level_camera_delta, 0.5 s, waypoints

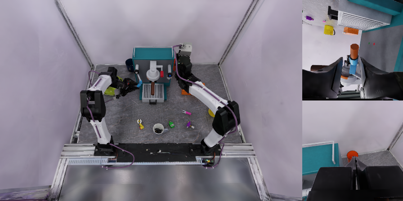R 179 602 660, 19 -2 98, 98 -2 -19, 0. L -112 797 566, 76 64 8, -22 14 97, 38. Camera 951, -1 87 50, 100 1 0

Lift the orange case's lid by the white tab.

R500500500 L495511499496499503501
